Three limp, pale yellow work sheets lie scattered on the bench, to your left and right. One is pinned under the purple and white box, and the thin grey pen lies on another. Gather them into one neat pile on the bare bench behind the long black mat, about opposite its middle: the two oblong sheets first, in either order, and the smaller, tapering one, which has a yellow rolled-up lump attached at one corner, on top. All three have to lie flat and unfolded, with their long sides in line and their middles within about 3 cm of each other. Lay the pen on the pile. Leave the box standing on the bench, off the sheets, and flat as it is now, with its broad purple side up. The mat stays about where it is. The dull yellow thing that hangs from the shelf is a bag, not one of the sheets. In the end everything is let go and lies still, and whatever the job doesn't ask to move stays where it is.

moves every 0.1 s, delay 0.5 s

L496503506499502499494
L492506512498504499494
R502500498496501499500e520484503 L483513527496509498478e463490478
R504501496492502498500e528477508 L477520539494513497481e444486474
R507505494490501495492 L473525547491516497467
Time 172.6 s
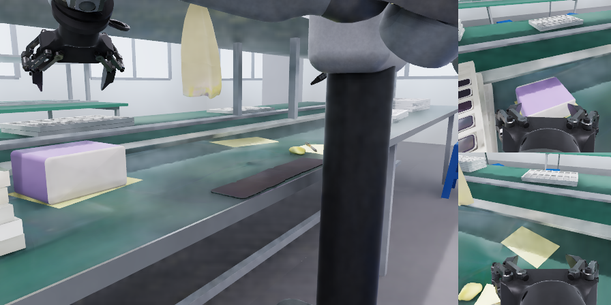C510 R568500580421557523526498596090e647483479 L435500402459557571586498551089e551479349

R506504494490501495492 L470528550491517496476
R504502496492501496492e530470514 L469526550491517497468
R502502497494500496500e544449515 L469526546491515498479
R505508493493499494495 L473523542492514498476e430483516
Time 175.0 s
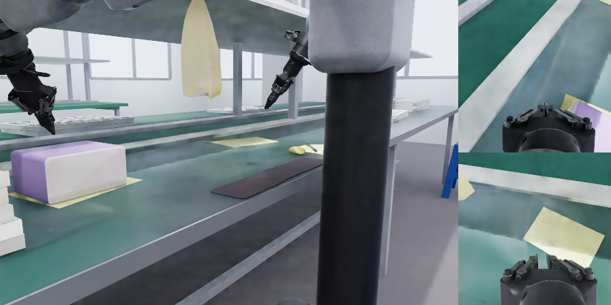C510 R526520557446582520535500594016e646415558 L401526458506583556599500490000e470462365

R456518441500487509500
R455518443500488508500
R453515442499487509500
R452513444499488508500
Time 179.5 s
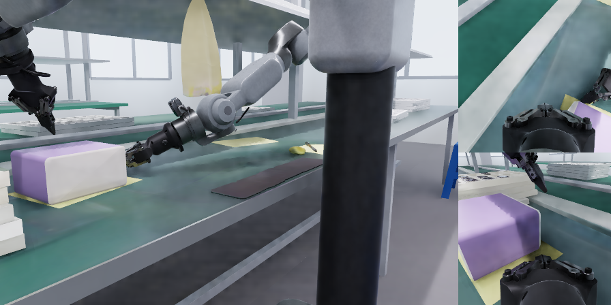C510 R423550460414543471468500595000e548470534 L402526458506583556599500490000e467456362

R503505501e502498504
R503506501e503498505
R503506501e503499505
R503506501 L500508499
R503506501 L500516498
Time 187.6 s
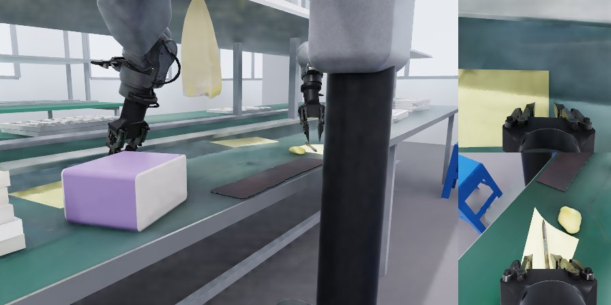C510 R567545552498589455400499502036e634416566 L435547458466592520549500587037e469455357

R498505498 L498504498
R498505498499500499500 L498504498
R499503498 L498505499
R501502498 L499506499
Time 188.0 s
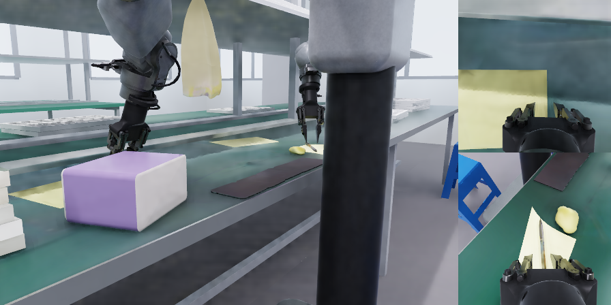C510 R566546552498589455400498502036e633416566 L435548459466592521551499586037e469455357

R501501498 L500506500
R500500500 L500500500
L500500500
hold
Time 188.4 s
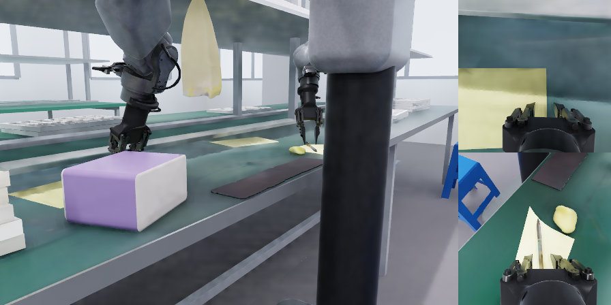C510 R565547552498589454400499502036e631417567 L435549459466592520551499586037e468453358

hold
hold
R501502499
R501504499
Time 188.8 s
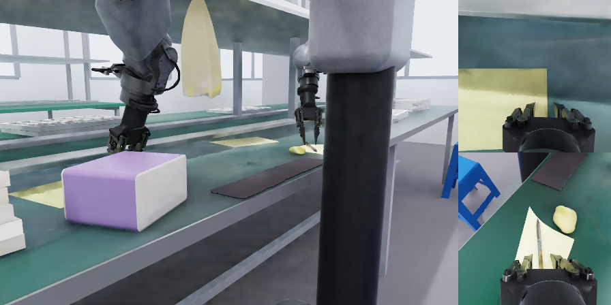C510 R564548551498589454400499502036e630417567 L435550459466592520551500586037e468454358

R502506499
R503506498
R503504498
R502505499
R501506500
R502506499
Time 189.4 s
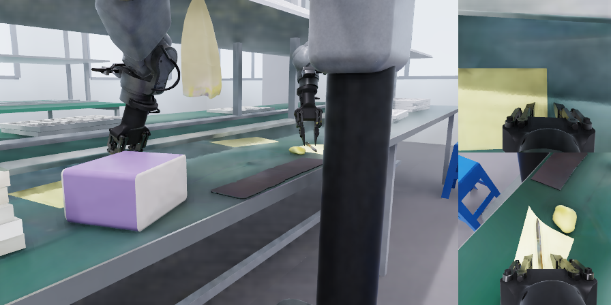C510 R564548551498589454400499502036e630417568 L435550459466592520551500586037e468454359

R502506499
R500500500
hold
R500500500
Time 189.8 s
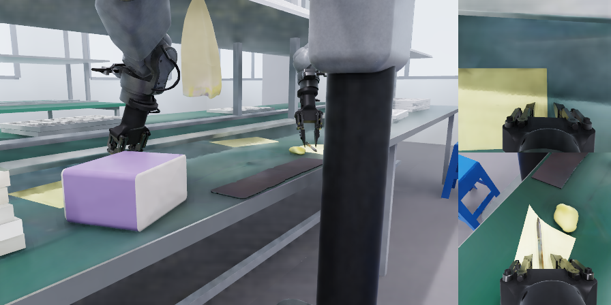C510 R565550551498589454400499502036e629417568 L435550459466592520551500586037e468454359

hold
hold
R501498500 L501500499
R502497499 L502500498500501501500
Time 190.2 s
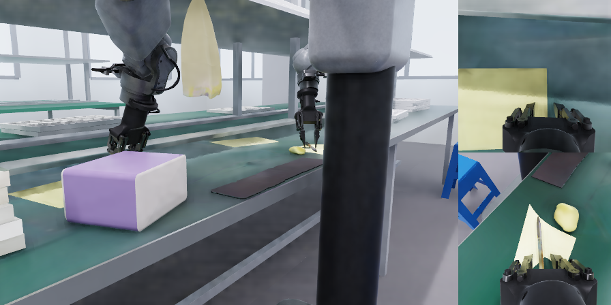C510 R565550551498589454400499502036e628417568 L435550459466592520551500586037e468454359

R502498499500500501464 L501500498500501501462
R501499500500500501464 L501500498500500500463
R501499500500500501476 L503501500500500499475
R500499500500500501493 L502500501500500500492
R500499500500500500493 L501500501500500500492
R500499500500500500493 L501500500500500500492
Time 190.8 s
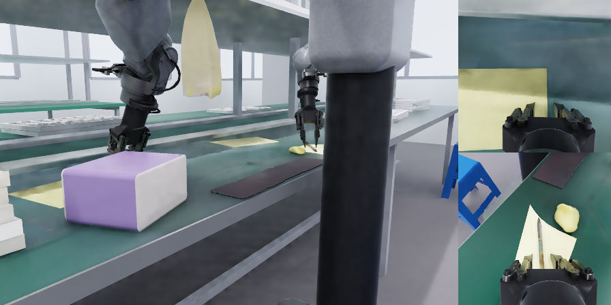C510 R565550551498589454400499502030e629417568 L435550459465592520551500586031e468454358

hold
hold
hold
hold
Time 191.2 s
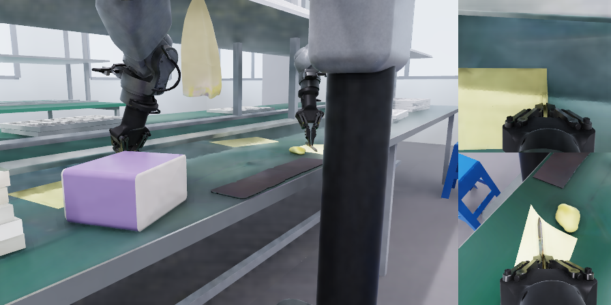C510 R565550551498589454400499502007e630417568 L435550458466592520551500586008e468453358

R499492500 L502499505500501500492
R498483499 L504498510501502500492
R487472496500504501493 L510495522502504499492
R478466493500506501493 L515494530503505498492
R465476488500509501493 L526495542505506497492
R455488485500511501493 L534497546505507496492
R454498481500511500493 L542498545505507496492
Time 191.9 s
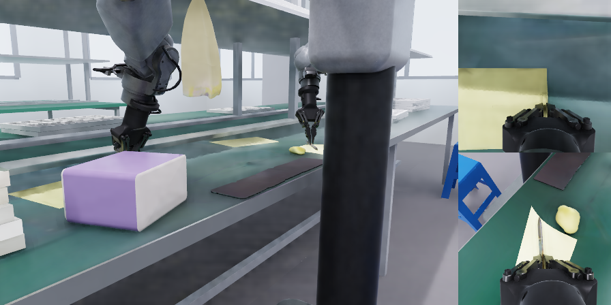C510 R565548551498589454400499502007e631417567 L436550459466592521552500586008e468454359

R453502480500510500493 L545498542505505497492
R457506479499509500493 L551499536505503496492
R458508480499509500493 L555499532505502496492e506518520
R466515483499508500493 L556500527505500496492
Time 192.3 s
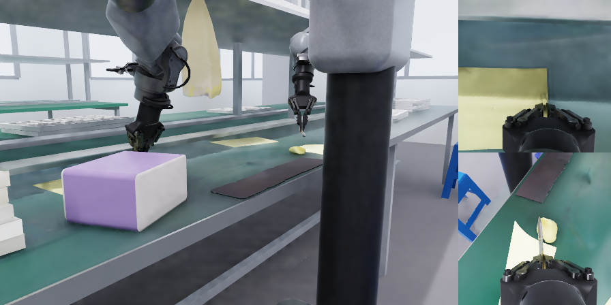C510 R555538548492589455401499514007e633415566 L444549473471592527558494581008e467458365

R472520485500506500493 L559500526505499496492
R484522490500504499493 L560501523504499496492
R490521492 L560500523504499496492
R496518497500501499493 L554500520504498497492e529529516
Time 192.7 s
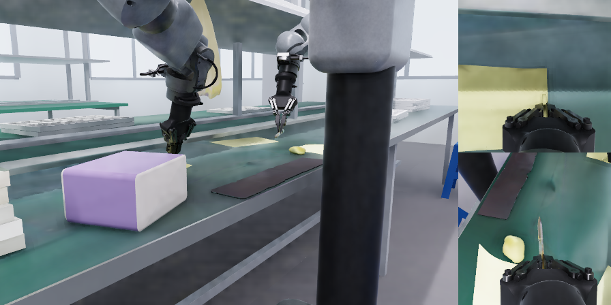C510 R536538541484589457405498531007e622417570 L463548489478591535562485577008e469467374

R499514497 L550501519504498497492e531528515
R501508498 L540502516503497497492
R502504498 L529502514502498498492
R501502499 L519504508501499498492
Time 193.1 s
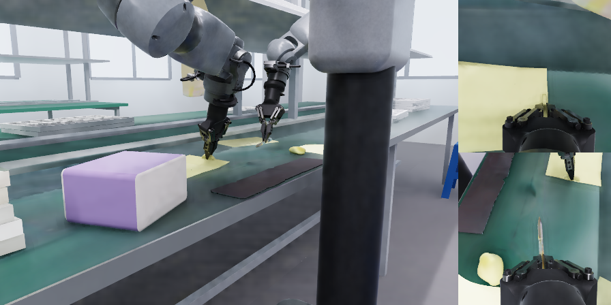C510 R525545537480589458408497539007e613420573 L487548499481589541559477577008e475476382

R501502499 L511504505
R501501499 L504502502
R501501499
hold
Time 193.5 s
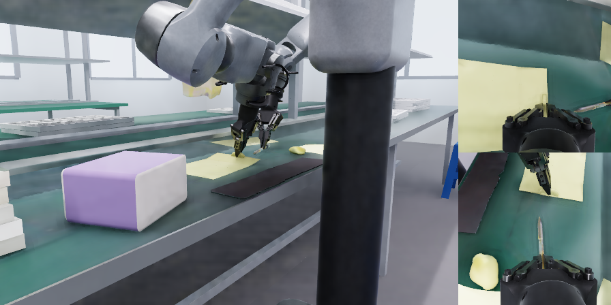C510 R524549536480589459408498540007e609422573 L506548507483588545555471578008e484485389

hold
hold
hold
R501500500500500500521 L499500500500499500516
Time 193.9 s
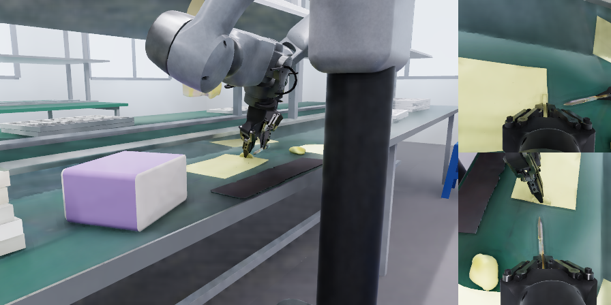C510 R524549536480589458408498540007e609422573 L510549508484588545555469578008e487487391

R501500500500500500521 L499500500500499500516
R501493502500500500517 L500493500501500500513
R502485504500500500505 L499486500
R498476516500510500500 L501476506500506503500
R495471527500521501500 L504468512501513506500
R493478535500529502505 L510474520503521509505
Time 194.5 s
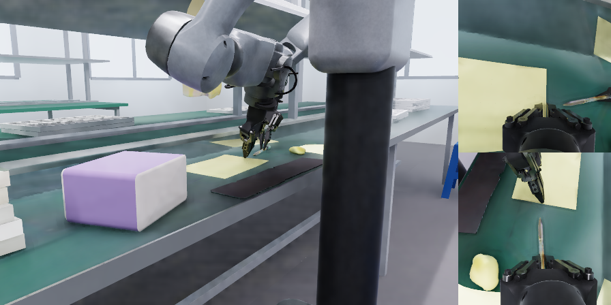C510 R524549536480589458408498540017e610422573 L510549508484588545554469578015e487487391

R493487538499534502505 L512485522503527511505
R493493536499535501506 L512493523504528512507
R494496534499535501500 L510496522505528512500
R490497529499534502500 L512499520506529510505
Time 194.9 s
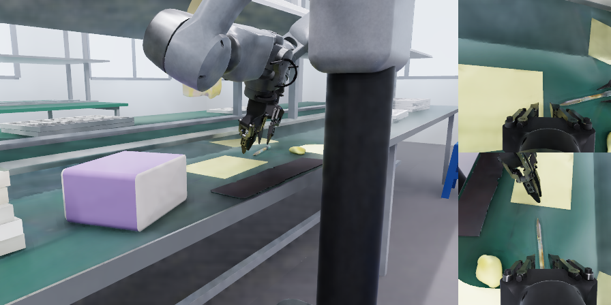C510 R525543539477589460413500549027e614420572 L510543509484587546560472575023e485486393

R489500527500534501500 L508500521507528510500
R486501520500533501500 L506504519508528510505e466465519
R484501514499531501500 L508505519509528508500e466461522
R480503506499528501500 L503510516508525507500
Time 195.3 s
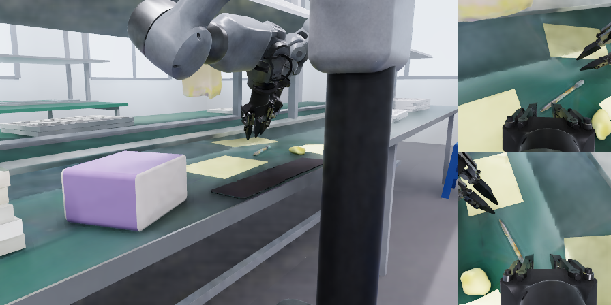C510 R521538554459588475446499584033e626418569 L516537519491582556587480544030e477480400

R477504503500527501500 L504513515508523506500
R473506498500528502500 L504517513506519504500
R470508497500529502500 L501519511505515503500
R470510494499527501500e446520508 L499515507504510502500
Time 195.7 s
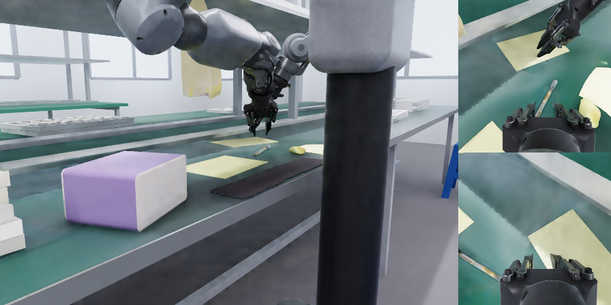C510 R515538566450587499496499600034e628420568 L522536529508574567599489501035e466470406

R469510495500527501500e443521504 L498511504502506502500
R473510498501522501500 L499504502
R476512495500516501500
R486510498500511500500
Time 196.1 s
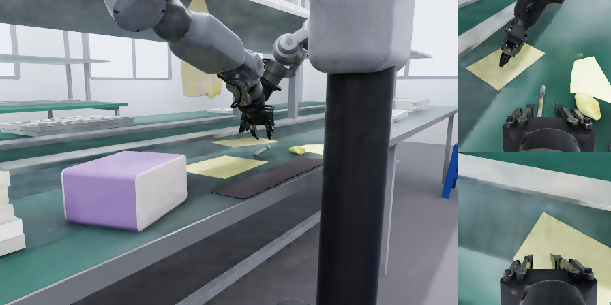C510 R507540571454586522541498591034e617425571 L526540535526567570595497468036e460462413

R490506498500507500500
R495502500500503500500
R497500500
hold
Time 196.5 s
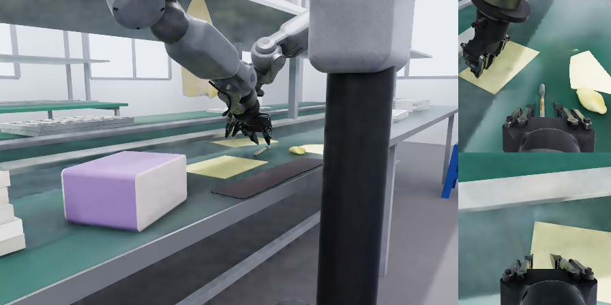C510 R497545571464585538571499570034e598433572 L526544537530565570592500461036e459460416

hold
hold
hold
hold
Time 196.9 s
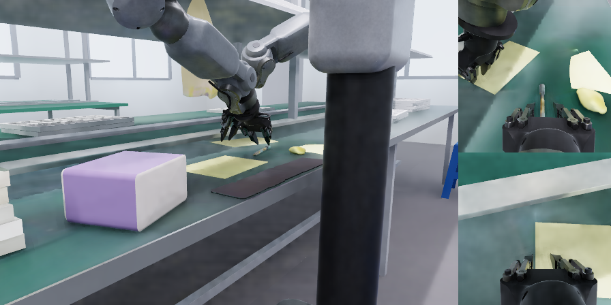C510 R494547571468585541577499564034e591437571 L526544537530565570592500461036e459460416

R498503500 L499506499
R497507500 L497512499
R499508499 L497516498
R500507499 L499514499
R501505499500500500466 L501508500499501500464
R501503500500500500465 L500504500499500500464
R501501500500500500478 L499501501500500500476
R501501500500500500492 L500500501500500500493
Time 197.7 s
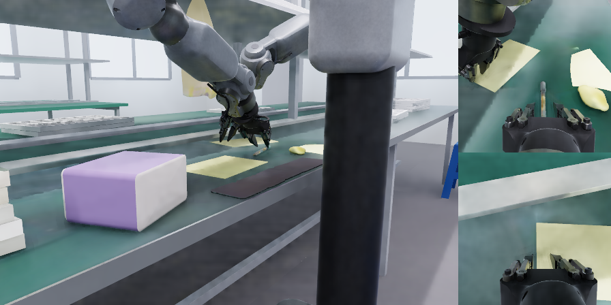C510 R493548571467585541577499564034e591438571 L525546536530565570592500461036e460461416

R501501500500500500492 L500500501500500500493
R501501500500500500492 L499501501500500500493
hold
hold
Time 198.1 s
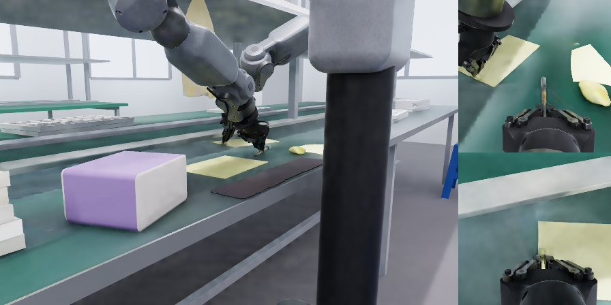C510 R493550571467585541577499564009e590438571 L525549536530565569592500460007e460462416

hold
hold
L499493499
L499486498
R504498496499498501492 L496471492
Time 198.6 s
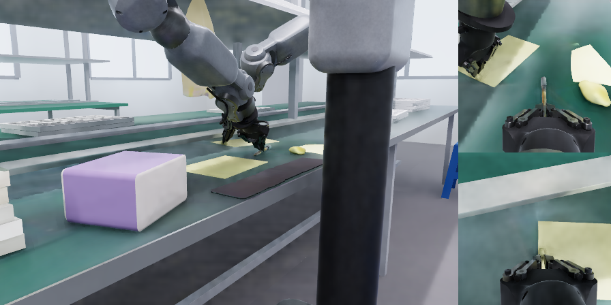C510 R493550571467585541577499564009e590438571 L525549536531565569592500460007e460461416

R506496491499496501492 L493461487
R515491481497490502492 L484466473501502500493
R520486471496485504492 L479475461501503499493e488482451
R527483466495484505492 L472487450500503499493e493483440
R527483460494483504492 L471490448501503499493
R519486456494487504492 L468492448501503500493
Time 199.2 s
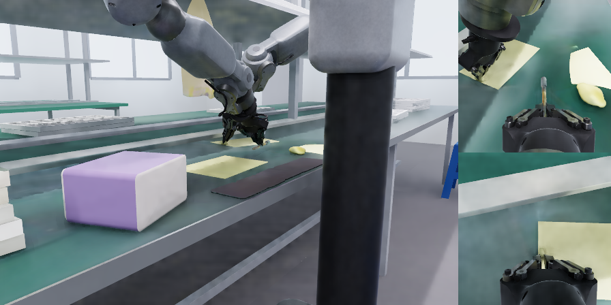C510 R493549569466585540576500565009e593438571 L523543533530566569592500460007e458458412

R509488453494490504492 L467495447500504500493
R500492444493492503492 L466496448500504500493e510480446
R495495441493494503492 L463497449500503500493e514483447
R489497437494496503492 L461496451500503500493
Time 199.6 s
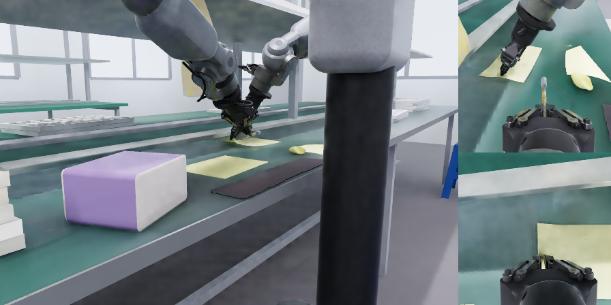C510 R500544556453585525559509580009e605433572 L512535517533565568590500457007e453450393

R487499436494497502492 L457497453500503500493
R483499433493497502492 L452498455500503501493
R481499435494498503492 L451500455499503501493
R481500435494499503492 L449500457499503501493e513494479
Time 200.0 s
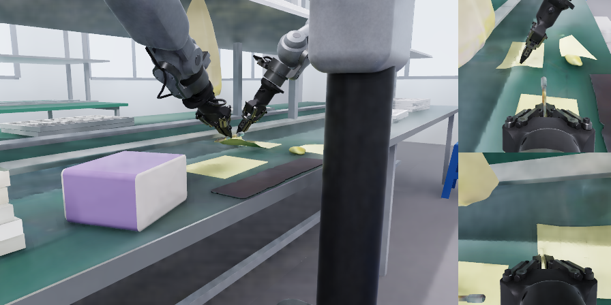C510 R503540536446583511547520586009e611431571 L498533495537565566587500451007e454439371

R482502434494499503492 L448500458500504501493e511499483
R483503442494499503492 L451499464500503501493
R485504449495499502492e464523484 L455500468500502501493
R485505457496500502492e467521483 L464499475500502500493
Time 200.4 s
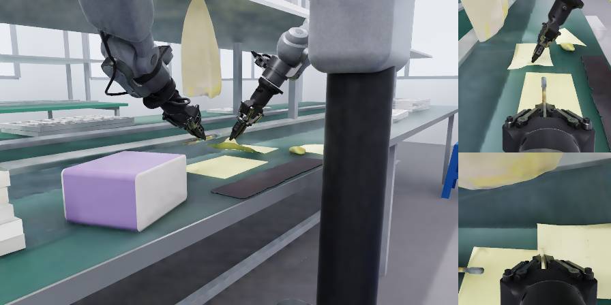C510 R497539513442582504545528585009e599439570 L482531475542565564584499446007e459432357

R486506458496500502492 L469499479
R487510460496502501492 L479498488
R486512461497503501492 L487499492500501501493
R486512463497503502492 L494499497
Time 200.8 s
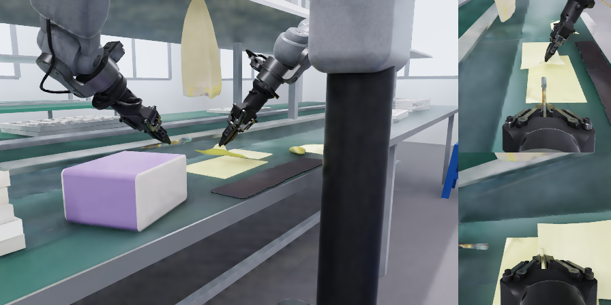C510 R491540491439579498544536582009e585451565 L463531459546565561580500440007e463430351

R488512465497503502492 L497499500
R492509476 L500498502e502504498
R495506483498501500492
R496502493e502509493
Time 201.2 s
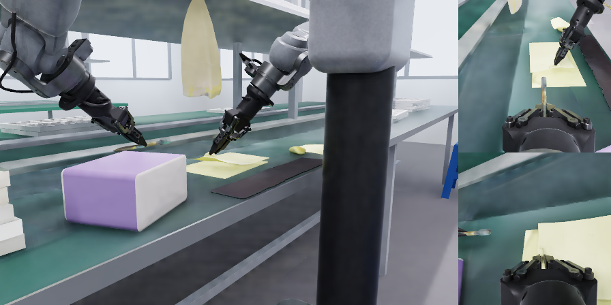C510 R485543476437578496546541579009e573459558 L453531451547565560579499439007e463429351

R498500497e504506497
hold
hold
hold
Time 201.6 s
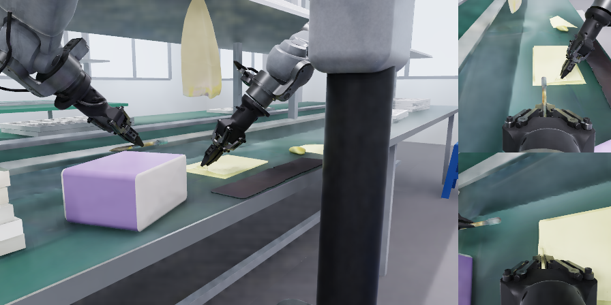C510 R481548466435576496548544576009e567467550 L452531451547566559579500438007e463430351

hold
hold
hold
hold
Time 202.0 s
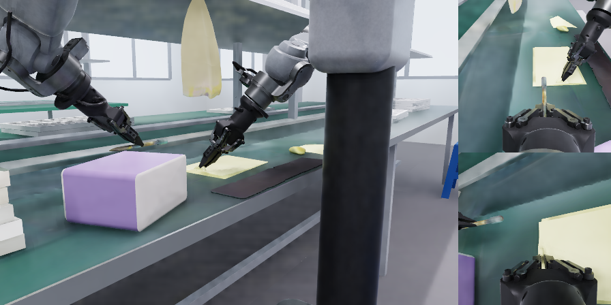C510 R480548464435576496548545575009e567469549 L452531451547566559579500438007e463430351

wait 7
R500500499500500500516
R500499499500500500516
R501492502500500500513
R501486505
R507477515501496500500
R514472523502492500500e523475529
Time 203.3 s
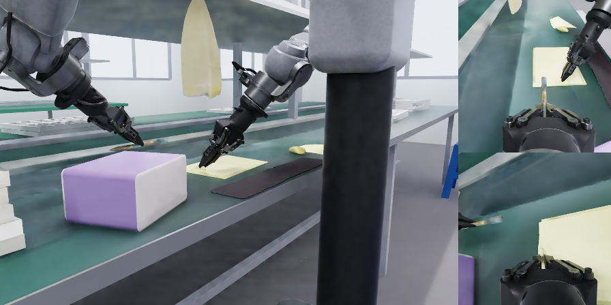C510 R480548464435576496548545575010e567469549 L452531451547566559579500438007e463430351

R523476532504487500500e536465536
R531485536505484500500
R541492545507480500500
R547494549508477500500
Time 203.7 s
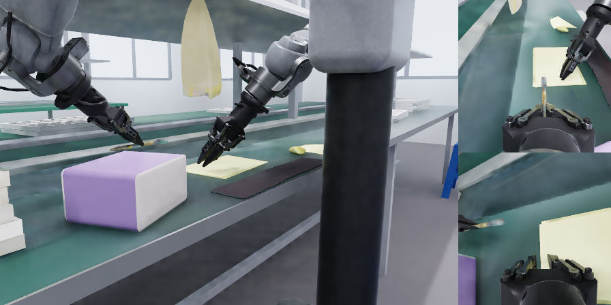C510 R482544466436577495548544576023e569466551 L452531451547566559579500438007e463430351

R549495554509477500506
R548496554508477501506
R546497552508479502505
R544499550508481502500
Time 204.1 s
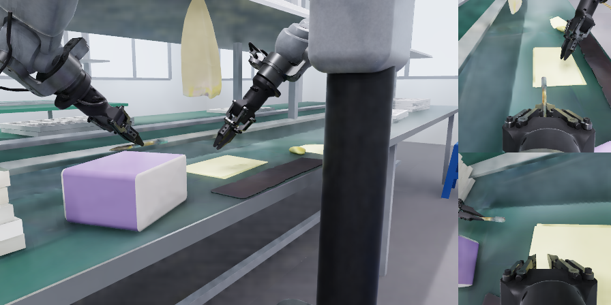C510 R492536475438577484528540587023e583453563 L452531451547566559579500438007e463430351

R541499546507481502500
R539500545506481503500
R538500544506481504500
R539501543506481504500
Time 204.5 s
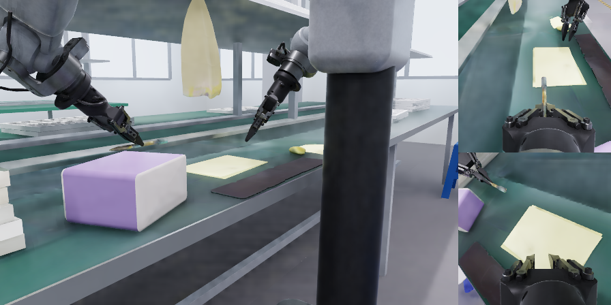C510 R512534491445578469491531595029e610431571 L452531451547566559579500438007e463430351

R542502543505480504505
R544503545505478505505
R542504545505479505505
R539505542504480505500
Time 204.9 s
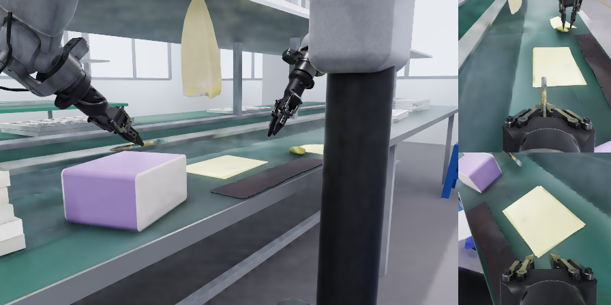C510 R529533506454578459459522588030e632419566 L452531451547566559579500438007e463430351

R537508538503481505500
R535511536503482504500
R533517533502483504500
R531522530501483504500
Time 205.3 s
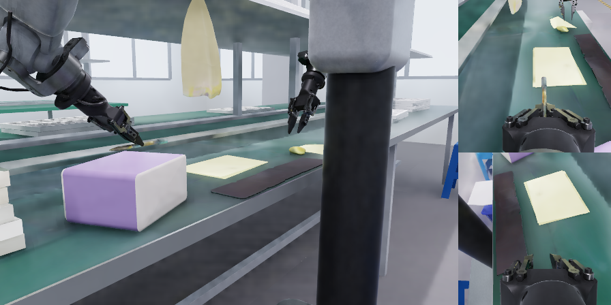C510 R547534521464578449430513570034e644415560 L452531451547566559579500438007e463430351

R528524524501486502500
R522523519501489501500
R514516511500492501500
R510511506500495500500
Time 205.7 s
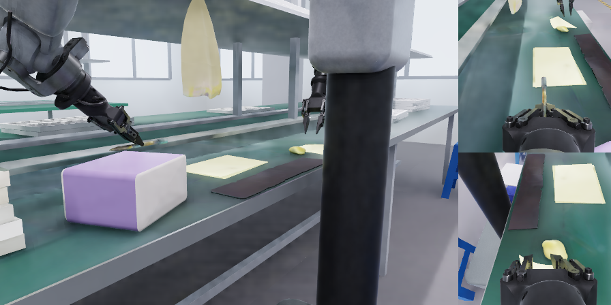C510 R562537536473578443412503547036e646414558 L452531451547566559579500438007e463430351

R505506502
R502502500
hold
hold
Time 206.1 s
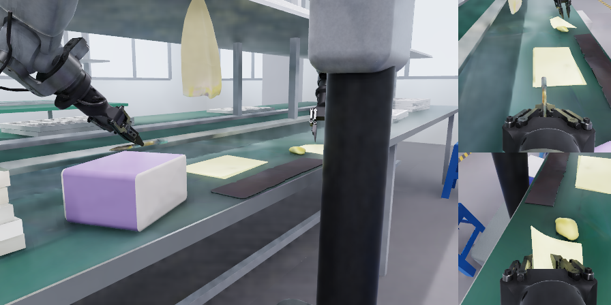C510 R572545545480577440404499530036e640416562 L452531451547566559579500438007e463430351

R500504498
R500507498
R501508498
R502508499
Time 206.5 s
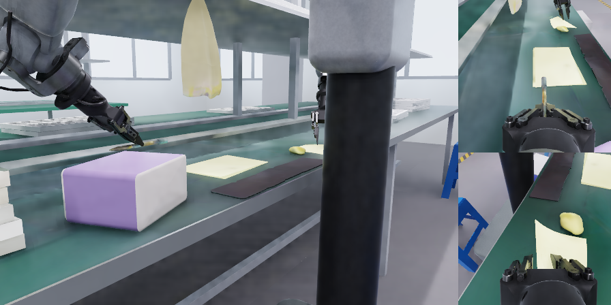C510 R574547546482577439404499527036e638417563 L452531451547566559579500438007e463430351

R501505499500500500464
R501502498500500500464
R501500498499500500476
R501500498499500500492
R501501499500500500492
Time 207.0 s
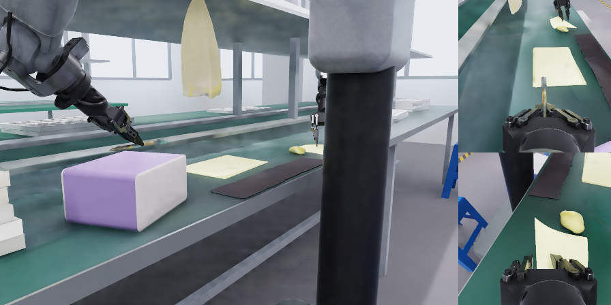C510 R573549546482577439404498527036e637417564 L452531451547566559579500438007e463430351

R501501499500499500492
hold
hold
hold
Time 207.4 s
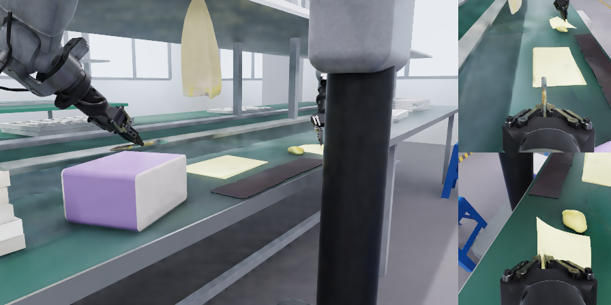C510 R574550546481577439404498527009e636418564 L452531451547566559579500438007e463430351

hold
R495497499500501500492
R491494497500502501492
R477486494501505504492
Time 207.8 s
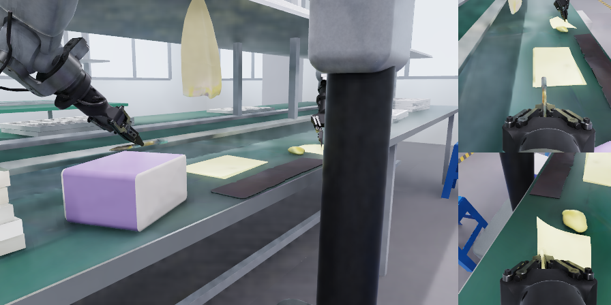C510 R574550546482577439404498527009e636418564 L452531451547566559579500438007e463430351

R468480492502508505492
R457475487502510506492
R449474485502511507492
R445478482502511507492
R444484481502510506492
R444489479502510506492
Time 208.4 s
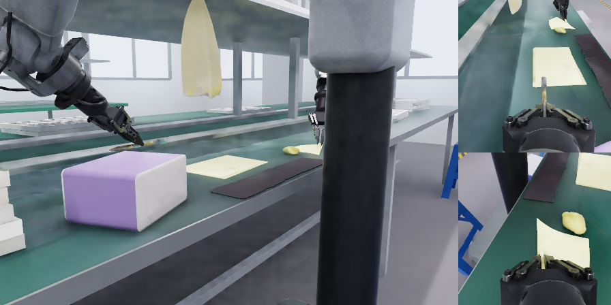C510 R568547544477577441405496531009e638417564 L452531451547566559579500438007e463430351

R442492478502509505492
R446495472502507504492
R446496468502506504492
R450497461500504503492
